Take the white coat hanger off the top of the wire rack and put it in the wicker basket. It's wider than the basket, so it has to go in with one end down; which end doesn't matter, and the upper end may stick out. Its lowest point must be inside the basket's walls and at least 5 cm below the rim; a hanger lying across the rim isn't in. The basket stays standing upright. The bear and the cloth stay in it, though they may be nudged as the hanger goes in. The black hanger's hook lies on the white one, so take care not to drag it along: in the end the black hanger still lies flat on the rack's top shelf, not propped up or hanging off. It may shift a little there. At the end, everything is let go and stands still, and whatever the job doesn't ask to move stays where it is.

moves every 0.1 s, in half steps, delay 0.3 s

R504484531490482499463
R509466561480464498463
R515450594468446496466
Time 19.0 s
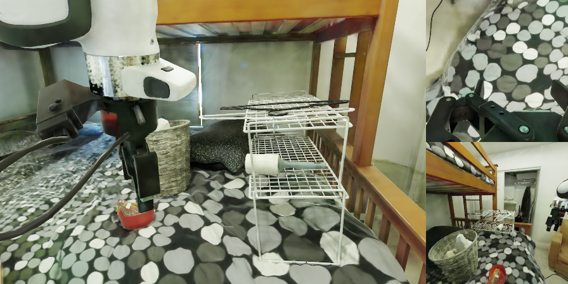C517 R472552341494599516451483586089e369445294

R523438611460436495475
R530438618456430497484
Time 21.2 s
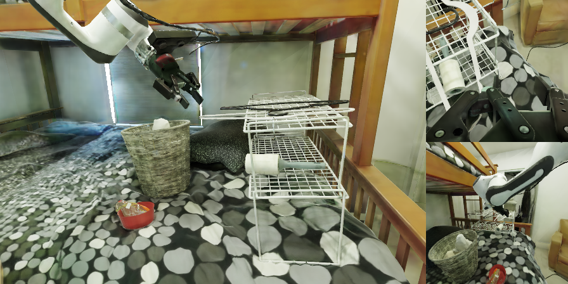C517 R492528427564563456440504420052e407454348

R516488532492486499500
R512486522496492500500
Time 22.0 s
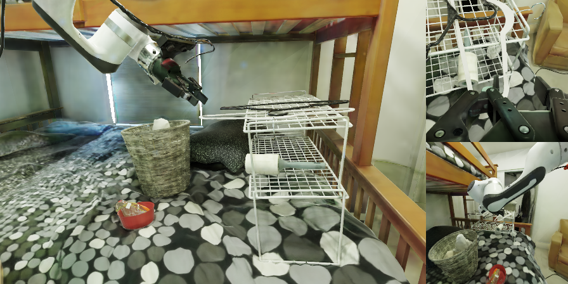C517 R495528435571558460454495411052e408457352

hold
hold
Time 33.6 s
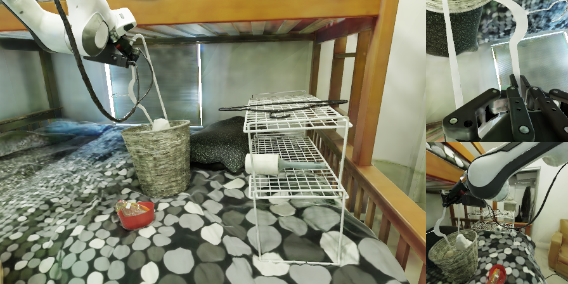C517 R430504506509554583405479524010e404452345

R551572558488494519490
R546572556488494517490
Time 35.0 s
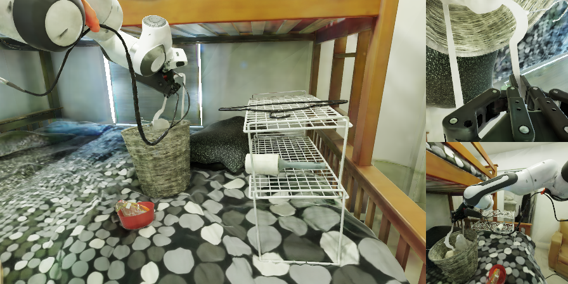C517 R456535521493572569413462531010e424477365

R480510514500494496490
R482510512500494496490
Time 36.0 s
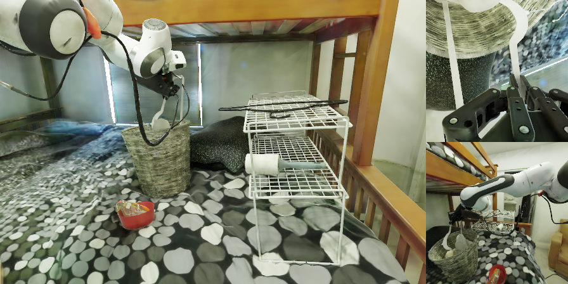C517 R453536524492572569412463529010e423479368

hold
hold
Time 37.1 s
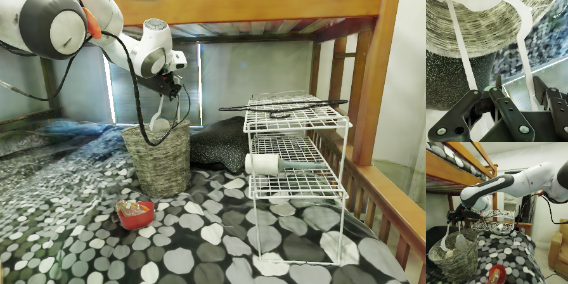C517 R454535524493572569412463529051e423479367

R498430401
R496432395494500497500
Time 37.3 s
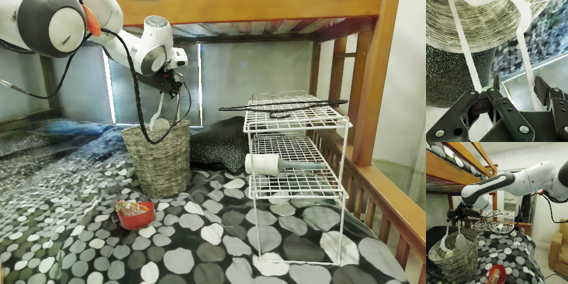C517 R455531522492571570412462529051e423476365

R495436393492500497500
R491450402492500497500
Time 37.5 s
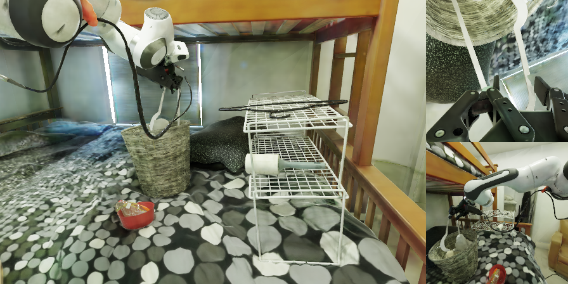C517 R457524518492570571412461528051e423472361

R490464414492500497500
R490486434494500497500
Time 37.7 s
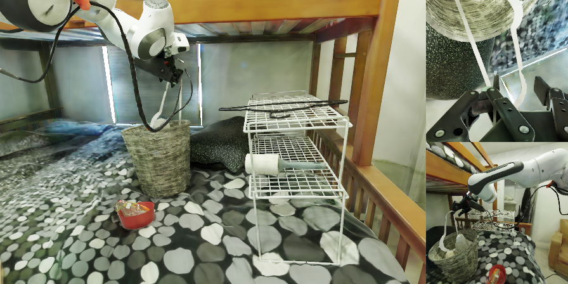C517 R457518513492570571412461528051e422467357

R490504452494500497500
R490514465494500497500
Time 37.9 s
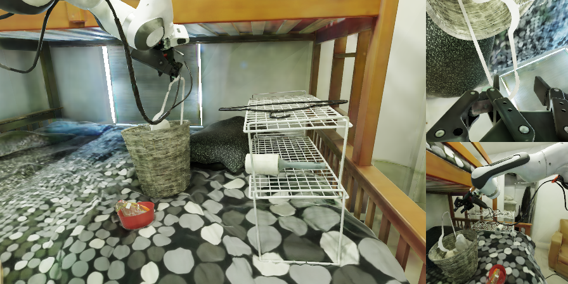C517 R457513508492570571412461528051e421463353

R493516473
R495512475
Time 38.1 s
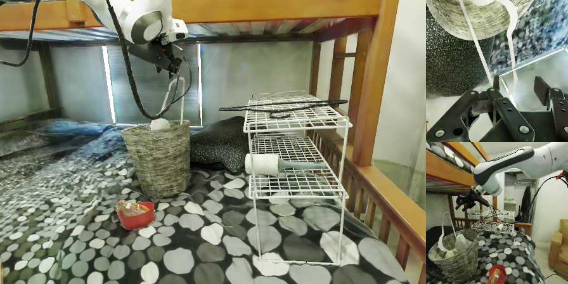C517 R457511506492571570412462528051e420461351

R497508475
R496506479
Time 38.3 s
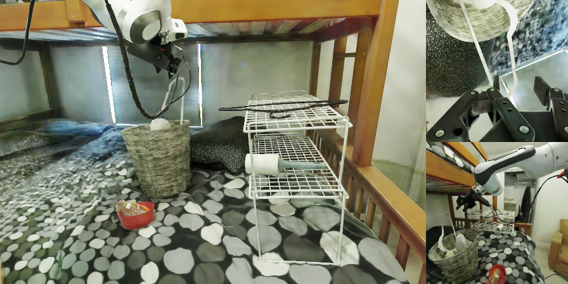C517 R457512505492571570412462528051e419460350

R496502483
R497502492
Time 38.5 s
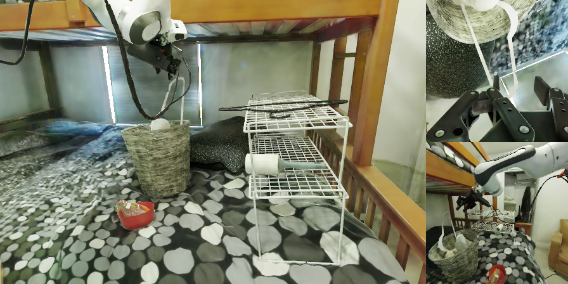C517 R457513504492572569412462528051e419460349

hold
hold
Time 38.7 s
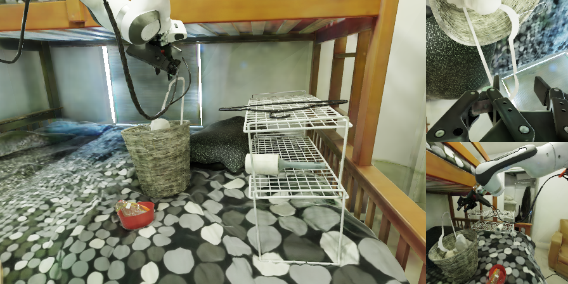C517 R456513503492572569412463529051e419459348

R504500504
R503498506
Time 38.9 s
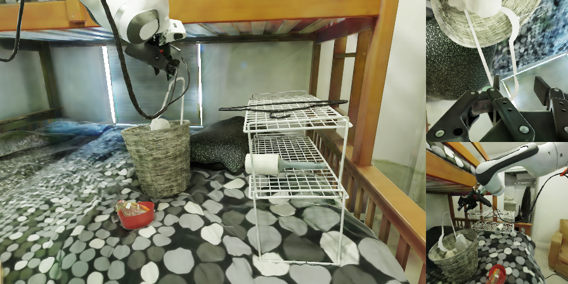C517 R456514502492573568412464529051e418458348

R503498506
R501498506
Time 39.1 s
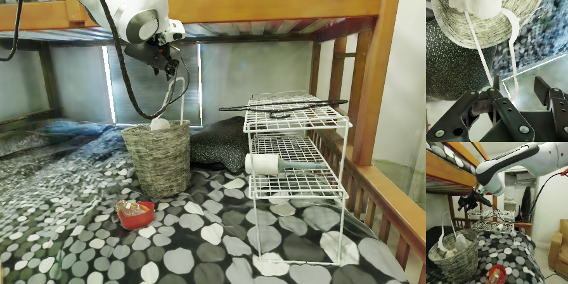C517 R456514501492573568412464529051e418458348

R501500506
R501500506
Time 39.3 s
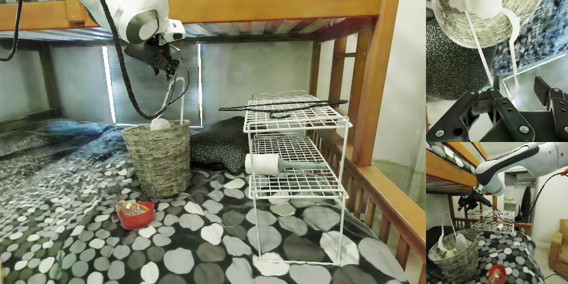C517 R456513502493573568412464529051e418458348

R500500504
R500500504
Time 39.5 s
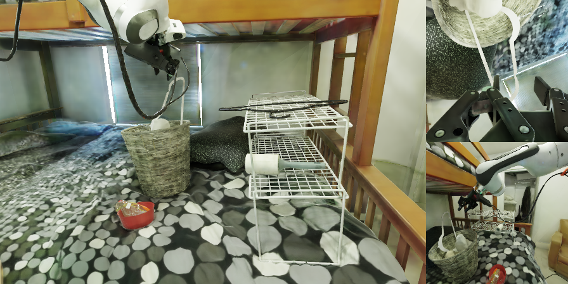C517 R456514502493572569412463529051e418458348

R500500504
R500500504
R500500504
R500500504
R502500504
R502500504
R502500504
R502500504
R500498504
R500498504
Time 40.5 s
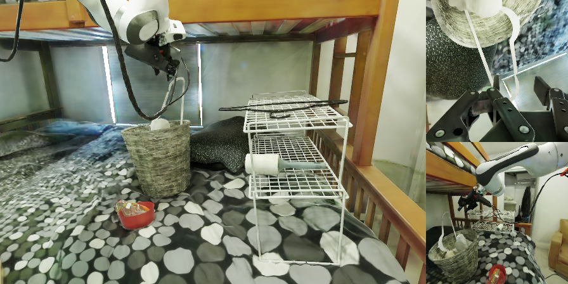C517 R456514502493572569412463529051e418458348

done
